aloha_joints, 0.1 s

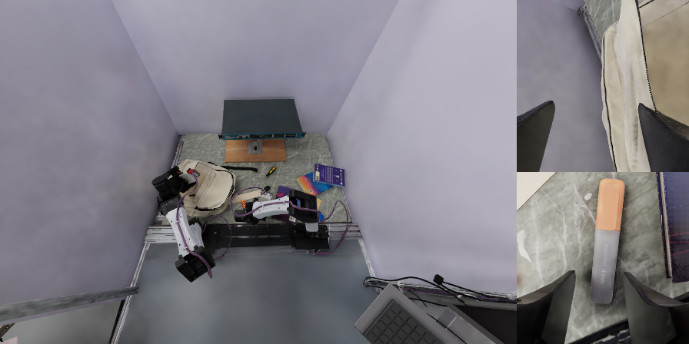R joints 82 110 68 -63 39 113, 117 -30 34, 59 -28 -76, -43 -90 0, 46. L joints 32 37 33 -22 29 67, 256 400 215, 93 1 -38, -30 -58 -75, 80. Camera -180 12 975, 51 -3 -86, -2 -100 3
[0.558, 0.640, 0.576, -0.385, 0.503, 1.177, 0.91, 1.434, 1.920, 1.182, -1.093, 0.677, 1.974, 0.52]

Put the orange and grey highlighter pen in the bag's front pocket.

[0.558, 0.640, 0.576, -0.385, 0.501, 1.177, 0.91, 1.436, 1.957, 1.169, -1.066, 0.690, 1.970, 0.51]
